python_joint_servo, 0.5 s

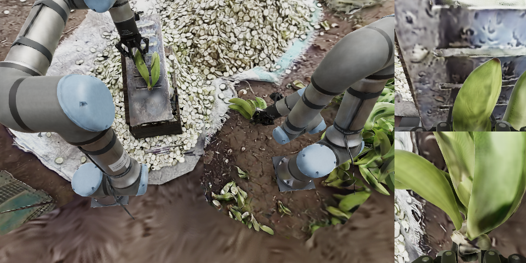R joints -67 -114 -160 21 121 50, 285 -295 53, 3 57 -82, -38 -75 -54, 24. L joints -93 -101 -82 -106 83 -6, 471 230 355, -34 -11 -93, 9 -99 9, 37. Camera -164 28 1032, 39 -2 -92, -8 -100 -1
right.servo_j([-1.174, -1.989, -2.785, 0.360, 2.113, 0.877])
right.gripper.move(0.024)
left.servo_j([-1.621, -1.770, -1.431, -1.856, 1.443, -0.101])
left.gripper.move(0.037)

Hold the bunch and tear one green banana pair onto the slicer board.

right.gripper.move(0.000)
left.servo_j([-1.586, -1.765, -1.453, -1.875, 1.460, -0.089])
left.gripper.move(0.000)
